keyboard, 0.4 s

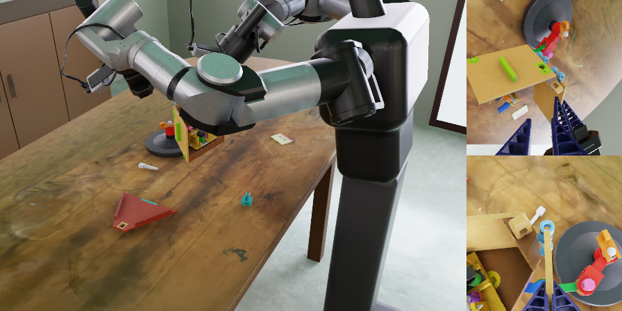R -108 577 1285, -68 72 -14, -29 -10 95, 5. L -207 475 1109, 7 77 64, -37 -57 73, 18. Camera 788, 0 51 86, 100 0 0

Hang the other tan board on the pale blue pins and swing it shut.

R> f11 w1 x5 L> x1
